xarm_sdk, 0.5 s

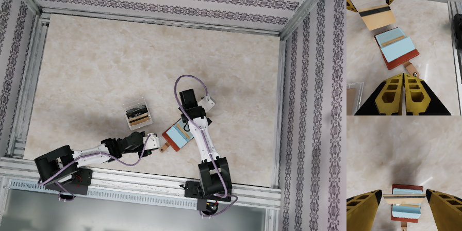R 314 -216 79, 22 -13 -97, -61 -79 -3, 84. L 177 -64 46, 22 -74 -64, -95 -31 2, 0. Camera 55 -150 1451, 18 2 -98, 11 -99 0
right.set_servo_cartesian([313.8, -216.5, 78.6, -178.1, -14.4, -38.2])
right.set_gripper_position(768)
left.set_servo_cartesian([177.1, -64.2, 46.1, 177.8, -50.3, -70.3])
left.set_gripper_position(0)

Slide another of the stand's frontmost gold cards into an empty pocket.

right.set_servo_cartesian([297.9, -221.2, 83.2, -179.2, -13.1, -38.5])
right.set_gripper_position(718)
left.set_servo_cartesian([199.6, -117.5, 42.9, 180.1, -52.9, -70.0])
